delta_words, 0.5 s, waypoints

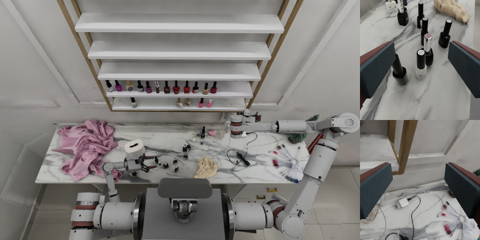R 398 893 640, 49 49 72, 87 -30 -39, 59. L -161 1235 487, 81 51 29, 34 0 -94, 59. Camera 1359, 1 83 55, 100 -1 0

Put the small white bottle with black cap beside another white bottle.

R right 0 open 1 L right 26 down 44 away 9 tipaway 1 tipright 1 close 32
